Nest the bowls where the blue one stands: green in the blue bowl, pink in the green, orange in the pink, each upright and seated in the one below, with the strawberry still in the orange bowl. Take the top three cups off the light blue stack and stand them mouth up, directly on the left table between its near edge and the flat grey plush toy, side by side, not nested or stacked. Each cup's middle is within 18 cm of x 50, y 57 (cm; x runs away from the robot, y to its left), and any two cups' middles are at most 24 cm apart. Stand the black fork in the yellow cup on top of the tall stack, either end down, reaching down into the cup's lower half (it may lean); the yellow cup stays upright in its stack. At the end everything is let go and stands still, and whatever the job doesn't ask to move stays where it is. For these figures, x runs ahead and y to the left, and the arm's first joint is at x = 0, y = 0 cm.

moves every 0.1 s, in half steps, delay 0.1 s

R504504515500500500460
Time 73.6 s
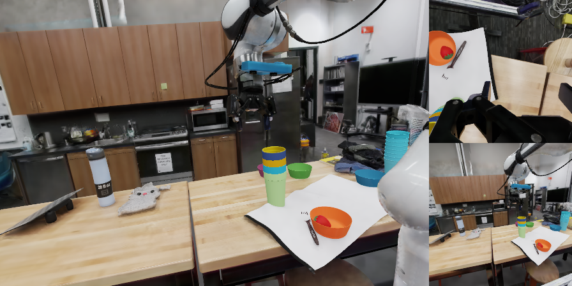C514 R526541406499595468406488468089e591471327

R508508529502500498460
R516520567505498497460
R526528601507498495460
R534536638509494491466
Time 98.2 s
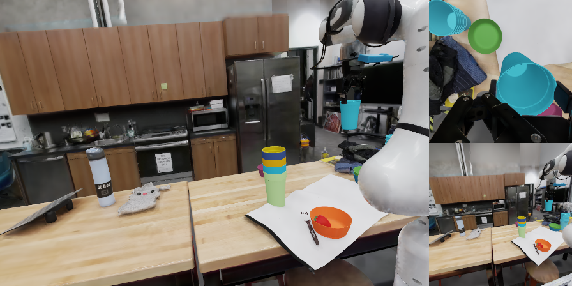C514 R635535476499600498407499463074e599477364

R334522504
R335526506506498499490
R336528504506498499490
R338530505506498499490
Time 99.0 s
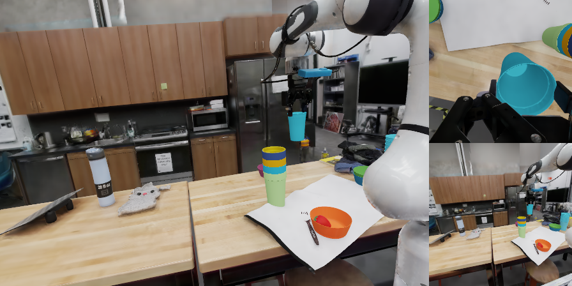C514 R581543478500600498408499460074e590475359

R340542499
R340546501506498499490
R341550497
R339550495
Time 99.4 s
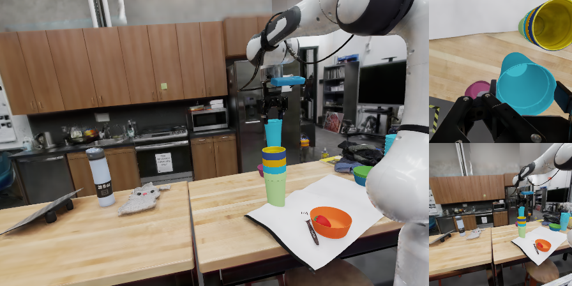C514 R555548475500600498409500459074e586476360

R340550489504498501490
R340550487
R341552483
R339550482
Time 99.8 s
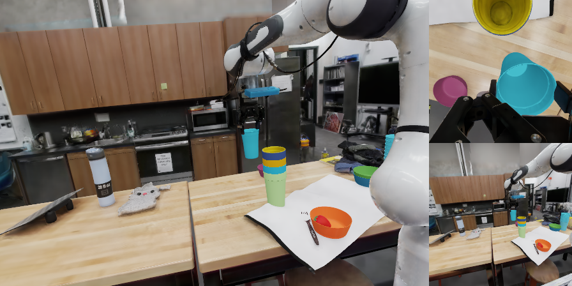C514 R530555471501600499410500457074e581478363

R339550478504498503490
R337548478
R336550474
R336550474
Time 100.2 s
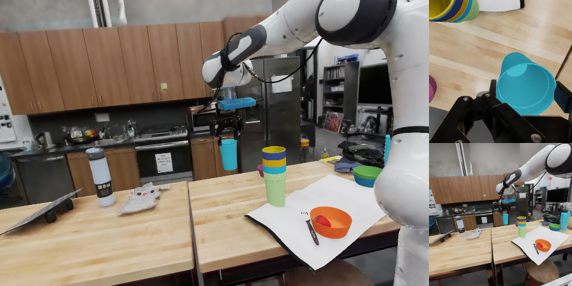C514 R506563463501600499410500456074e574480366

R335552470
R335554470
R335558468502500502490
R333560467
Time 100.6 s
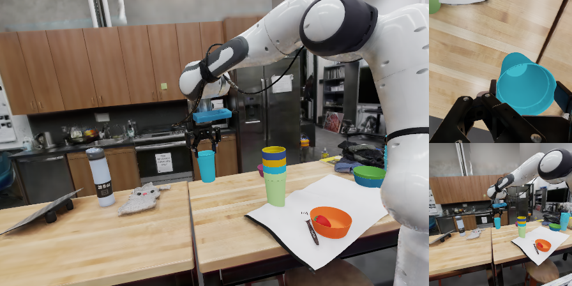C514 R483570455501600499411501455074e566485371

R333564467
R333568467
R343576471
R350580474
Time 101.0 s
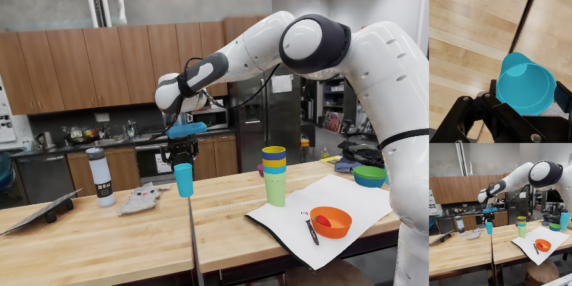C514 R460579446501600499411501455074e555494375

R379582486
R402582496
R436572509
R459564516
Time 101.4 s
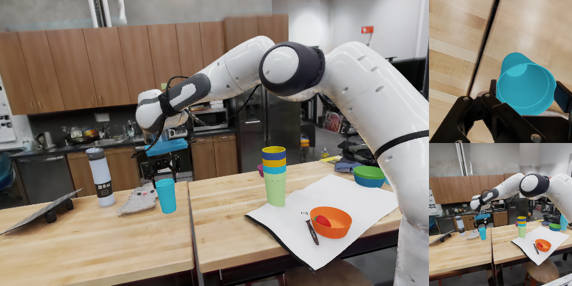C514 R444591440501600499411501455074e545504378

R475550519
R481542517
R484526514
R484516512
